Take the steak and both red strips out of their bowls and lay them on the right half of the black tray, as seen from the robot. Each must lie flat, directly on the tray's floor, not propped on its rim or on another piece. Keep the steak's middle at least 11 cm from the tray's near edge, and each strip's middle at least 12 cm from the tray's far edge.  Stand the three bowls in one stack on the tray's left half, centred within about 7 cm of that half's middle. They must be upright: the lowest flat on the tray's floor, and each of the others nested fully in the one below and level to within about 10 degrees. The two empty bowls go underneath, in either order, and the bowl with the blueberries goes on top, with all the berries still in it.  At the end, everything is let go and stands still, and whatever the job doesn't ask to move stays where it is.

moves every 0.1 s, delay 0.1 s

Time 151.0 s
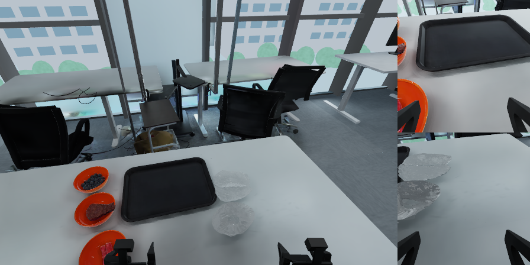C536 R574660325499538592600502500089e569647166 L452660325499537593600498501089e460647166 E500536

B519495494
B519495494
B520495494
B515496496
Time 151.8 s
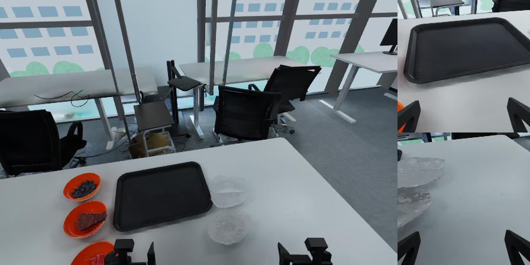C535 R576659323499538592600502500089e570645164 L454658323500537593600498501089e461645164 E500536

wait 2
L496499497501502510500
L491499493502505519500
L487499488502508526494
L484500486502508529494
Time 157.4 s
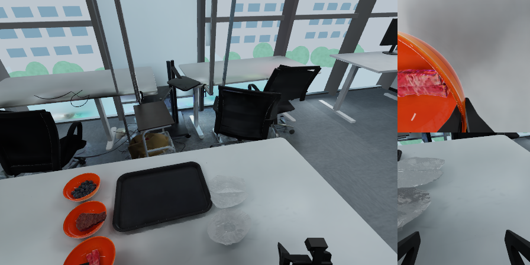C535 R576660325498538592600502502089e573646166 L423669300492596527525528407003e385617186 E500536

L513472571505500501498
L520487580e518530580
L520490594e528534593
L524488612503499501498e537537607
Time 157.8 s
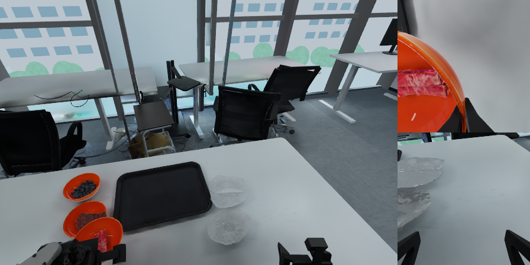C535 R576660325498538592600502502089e573646166 L426665313492595529524530408003e386621200 E500536

L528486628504500501498e546536621
L533486640503500501498e554532633
L538486652e563528644
L542492660e571524648
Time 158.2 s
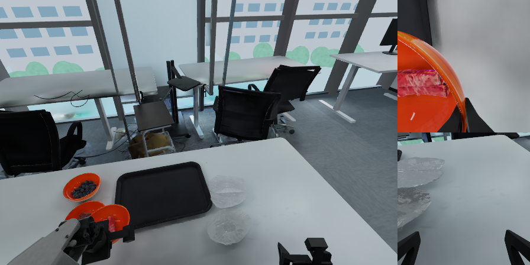C535 R576660325498538592600502502089e573646166 L428666328492595530525531408003e391628213 E500536

L544499667503501501498e579519652
L542515652503501501498e578519634
L540532635502502501498e576518616
L537537616502502501498e570516597
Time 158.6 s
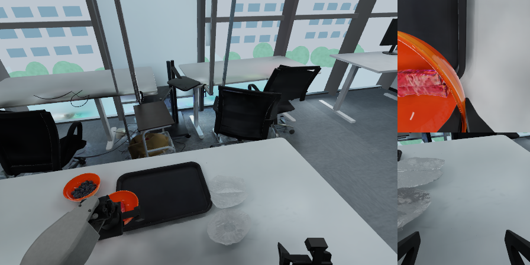C535 R576660325498538592600502502089e573646166 L430669344492595530526531409003e399633227 E500536

L534539596503502501498e562513579
L530536574502502501498e552510560
L523529552e539507541
L514513528502501500522e522504521
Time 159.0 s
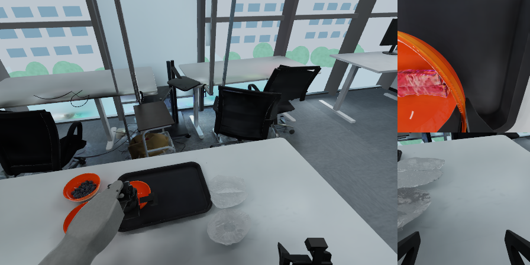C535 R576660325498538592600502502089e573646166 L437681366491595531525532409003e412637244 E500536

L506499510502501500522
L497499500500500500516
L497499500
L498499500
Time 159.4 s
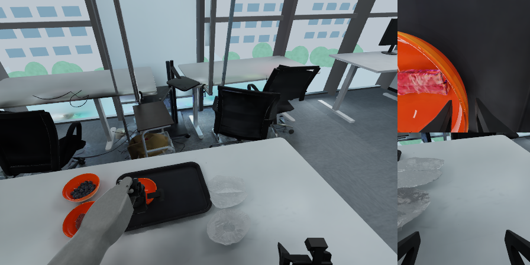C535 R576659327498538592600502501089e572645169 L440681375492594533524534409023e417637252 E500536

hold
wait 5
L500483494
L501465488
L487451485499503496508
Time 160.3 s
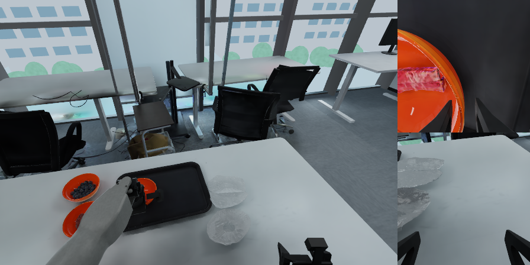C535 R576659327498538592600502501089e572645169 L441677371492595531523532408023e413635251 E500536

L472447484497506493508
L448461487495509490516
L436477491494511489512
L432492488491511487518e463471495
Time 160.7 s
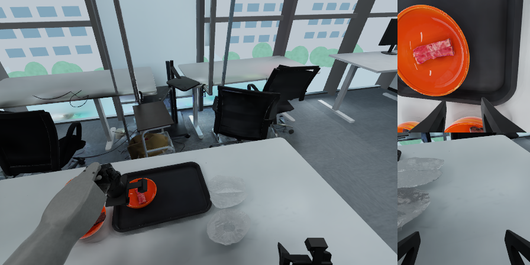C535 R576659327498538592600502501089e572645169 L425659368512596527515525404041e401628249 E500536

L435495488490512487513e465468500
L432490490490512487518
L429484496492511487512
L433481499493510486518e480464522
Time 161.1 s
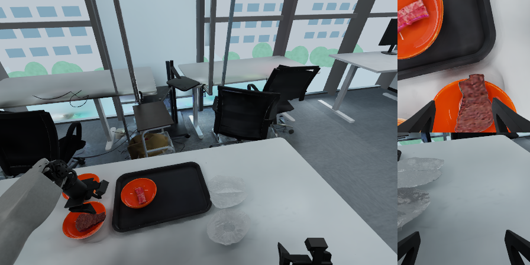C535 R576659327498538592600502501089e572645169 L400658361534594507499508400063e391618250 E500536

L437485498493511486513e484462529
L451503496494508490511
L465516500497505492506e502484524
L491523501498502495500e501490513
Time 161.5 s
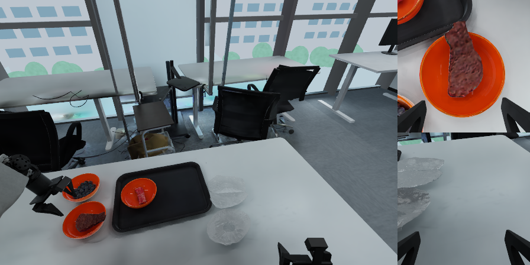C535 R576659327498538592600502501089e572645169 L380659359549587495488501401079e387609257 E500536

L506522501
L505507503
L502499503
L500497502
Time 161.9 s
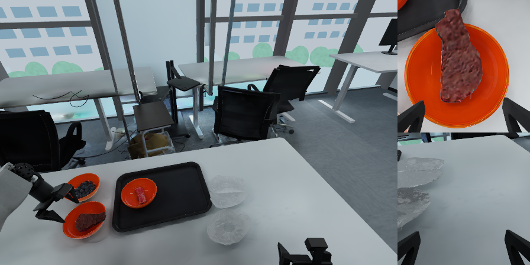C535 R576659327498538592600502501089e572645169 L382667359550586493487499401079e388608260 E500536

L500497502
L500498502
L500498502
L501498502
L501498501
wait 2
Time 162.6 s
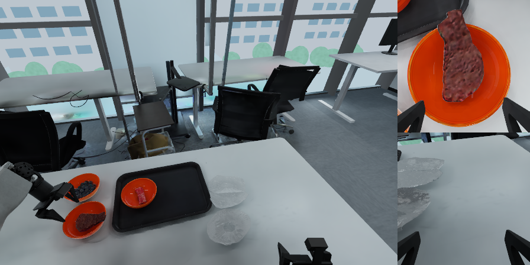C535 R576659327498538592600502501089e572645169 L382666359550586493487500401079e388608260 E500536

L507514499
L514528498500498500500
L520534497
L523539492e503506495
L519531494e500501497
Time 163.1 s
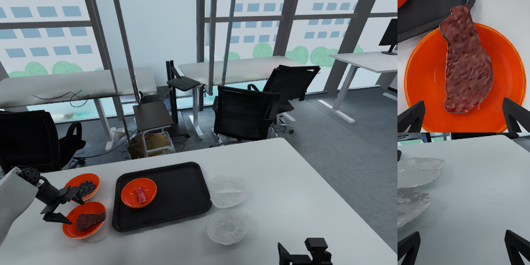C535 R576659327498538592600502501089e572645169 L387675360550587496489502401079e389611259 E500536

L509517496
L501505502501498500495
L502507500501499500495
L503507498500500500488
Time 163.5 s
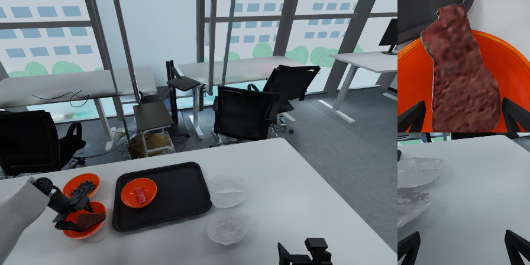C535 R576659327498538592600502501089e572645169 L392683359550586496489502401075e390612259 E500536

L502504498499500500488
L502502498499500500488
L501501499499500500488
L501501499499500500488
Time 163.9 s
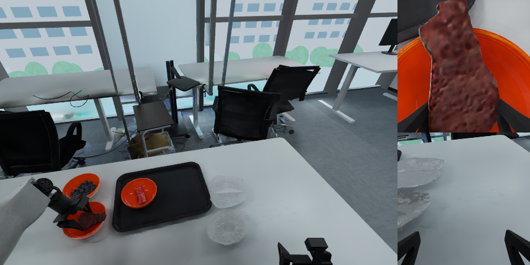C535 R576659327498538592600502501089e572645169 L392683359550586496489501401062e390612259 E500536

L501501499500500500488e498496500
L501501498500500500494e497496499
L500500498500500500494
L500483499499500500494
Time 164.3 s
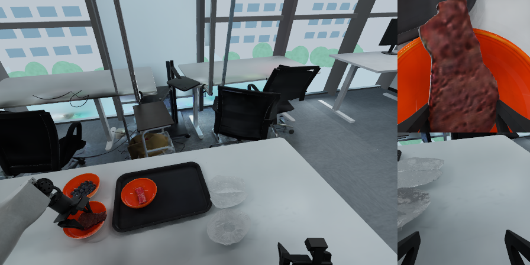C535 R576659327498538592600502501089e572645169 L392683359550586496489502401060e389611258 E500536

L500465499499500500504
L508449504500499501500
L513438512502497502500
L532453522502495504500e488481504
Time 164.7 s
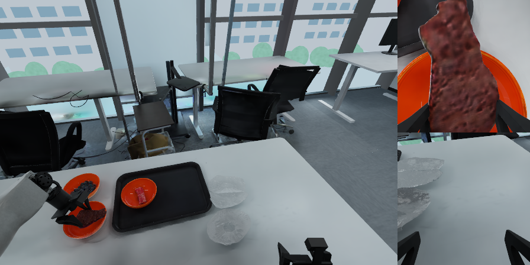C535 R576659327498538592600502501089e572645169 L395670359549587495492498400060e387609257 E500536

L548473528501494506500e500489514
L560488531501494506500
L565491534501494504500
L566495532500493504500
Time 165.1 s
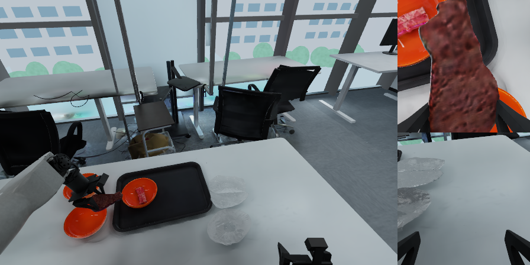C535 R576660325498538592600502502089e573646166 L413665366540592499503497400060e389608259 E500536

L565493534501493505500
L564491534502493505500
L563490535502493505500
L563491533501493505500e533497535
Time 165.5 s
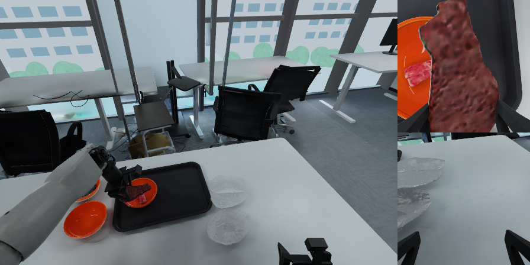C535 R576660325498538592600502502089e573646166 L434666377532595502514497401060e399611269 E500536

L564491534501493504500e537494537
L561490534501493505500
L560490535501493505500
L561494533501493505500
